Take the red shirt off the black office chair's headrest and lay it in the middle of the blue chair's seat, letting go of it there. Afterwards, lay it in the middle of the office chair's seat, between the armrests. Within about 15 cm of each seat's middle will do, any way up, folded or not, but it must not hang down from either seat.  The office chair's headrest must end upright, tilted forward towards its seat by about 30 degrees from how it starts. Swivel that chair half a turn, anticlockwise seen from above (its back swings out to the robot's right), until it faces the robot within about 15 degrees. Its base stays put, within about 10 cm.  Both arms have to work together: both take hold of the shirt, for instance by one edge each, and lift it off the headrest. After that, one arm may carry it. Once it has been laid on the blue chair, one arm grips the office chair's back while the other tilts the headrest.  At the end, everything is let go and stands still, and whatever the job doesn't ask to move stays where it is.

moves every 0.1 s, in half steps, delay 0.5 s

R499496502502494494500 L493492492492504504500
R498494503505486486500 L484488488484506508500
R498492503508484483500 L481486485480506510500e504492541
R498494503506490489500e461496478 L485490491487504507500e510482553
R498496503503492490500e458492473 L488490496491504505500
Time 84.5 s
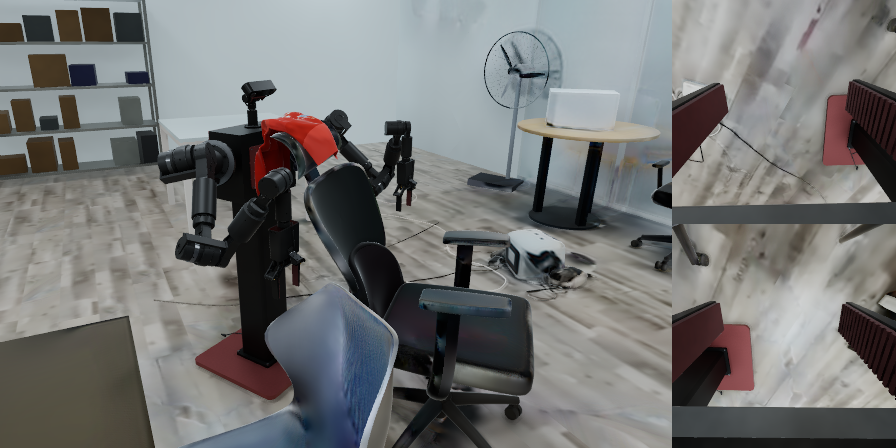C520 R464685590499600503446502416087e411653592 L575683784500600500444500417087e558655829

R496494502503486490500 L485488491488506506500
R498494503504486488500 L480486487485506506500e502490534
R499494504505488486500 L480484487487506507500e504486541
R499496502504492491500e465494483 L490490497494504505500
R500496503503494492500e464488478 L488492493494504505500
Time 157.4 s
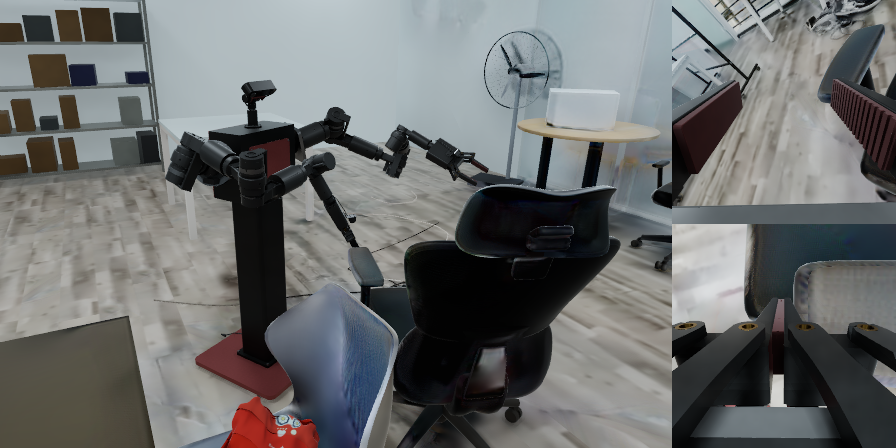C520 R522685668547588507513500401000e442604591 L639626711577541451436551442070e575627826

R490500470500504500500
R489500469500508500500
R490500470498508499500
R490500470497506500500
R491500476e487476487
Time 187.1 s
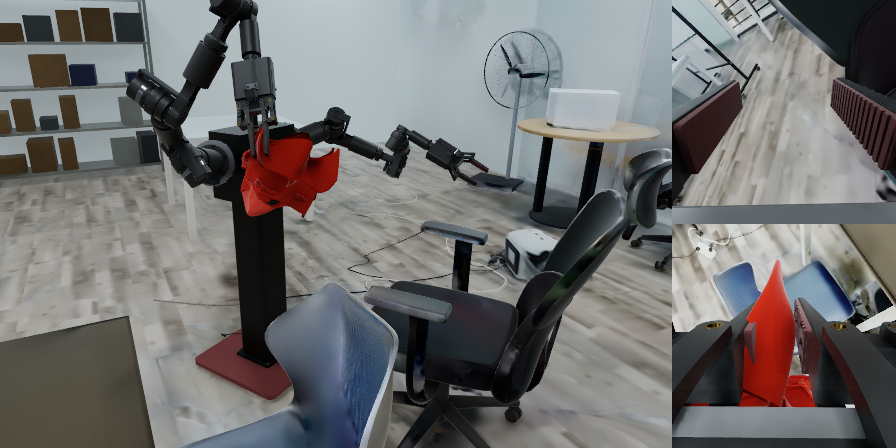C520 R459565534512584448401516503021e394546581 L639626711577541451436551442070e575627826

R520488520500494497490
R518488519498494499490
R511492511
R510492510500496500490
R511492511501496498490
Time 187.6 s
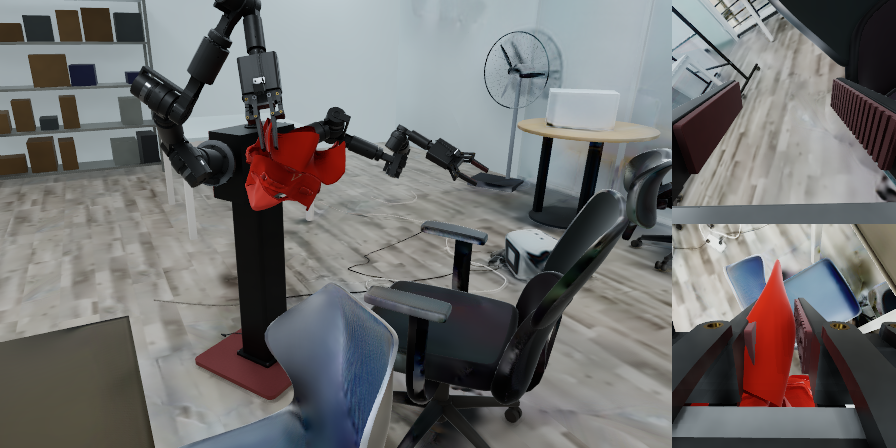C520 R464562540516584449401517497021e397544583 L639626711577541451436551442070e575627826

R515492514500496497490
R513492513498496499490
R511494511500496500490
R510494510500496500490
R510494510
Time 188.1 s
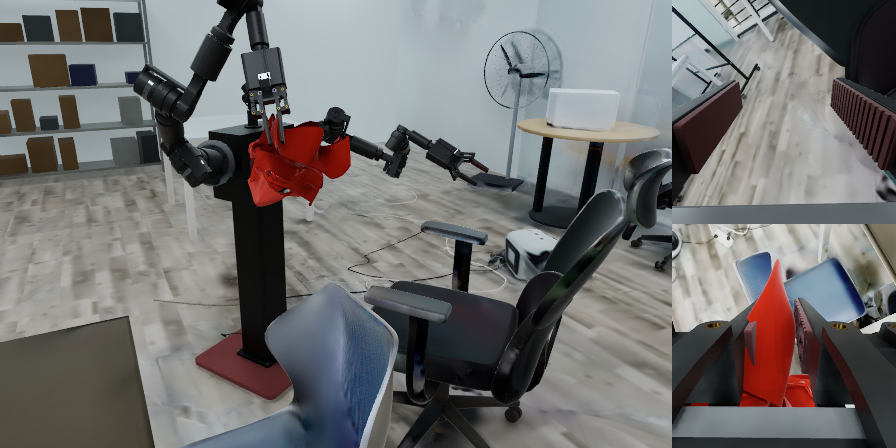C520 R467559543519584449402517492021e399543584 L639626711577541451436551442070e575627826

R508494509500496500490
R508494506
R508496506500498497490
R507496508
R505496506500498500490
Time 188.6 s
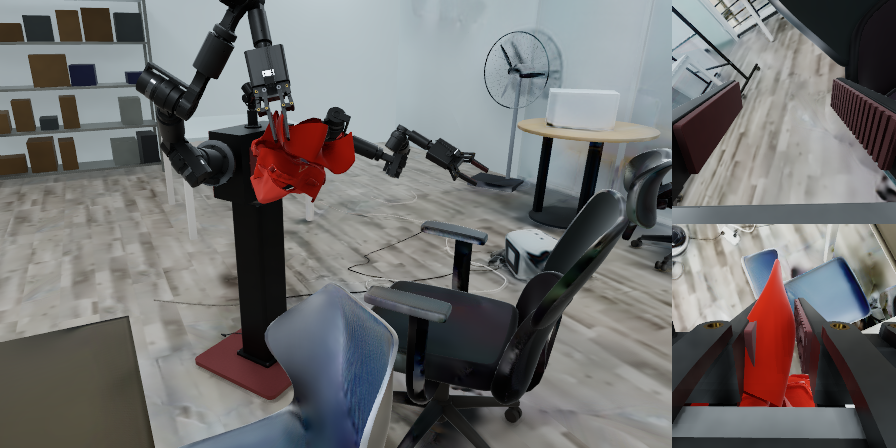C520 R470558546521584450402518489021e400542586 L639626711577541451436551442070e575627826

R505498504
R505498504500498500490
R504498505
R505498504
R505496504500498500490
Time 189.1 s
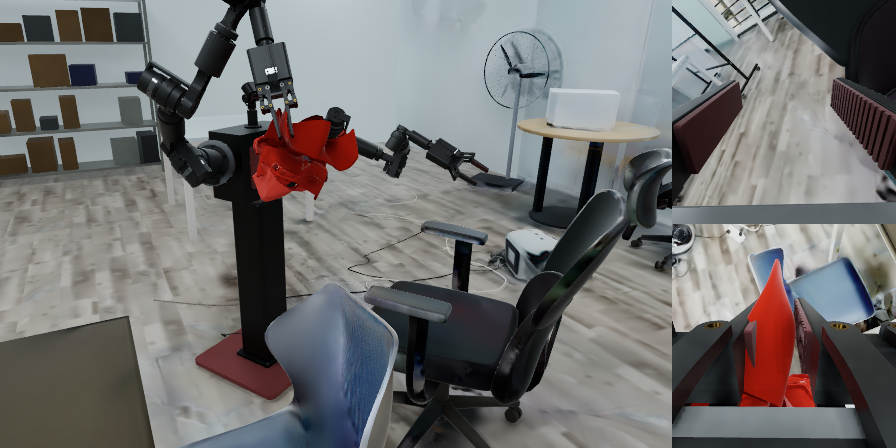C520 R472557548523584450403519487021e401541586 L639626711577541451436551442070e575627826

R503496502
R502498504
R504498505
R505498504501498498490
R505498504
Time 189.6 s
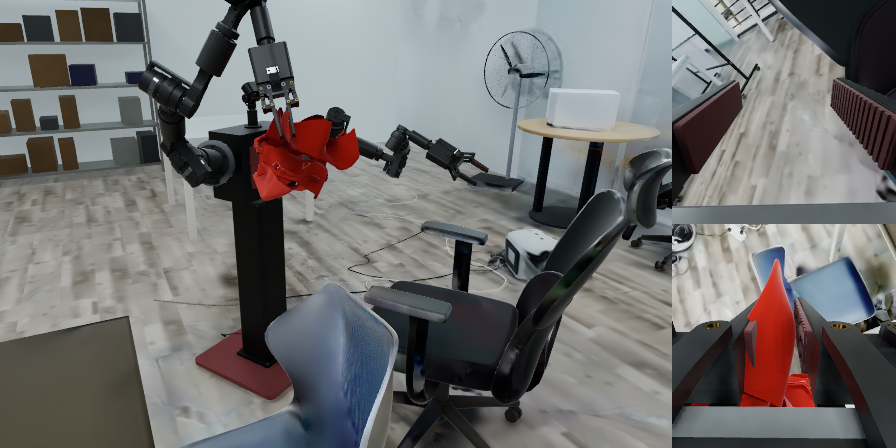C520 R473556549523584451403518485021e401541587 L639626711577541451436551442070e575627826

R503498502
R503498502498498499490
R503498502
hold
hold
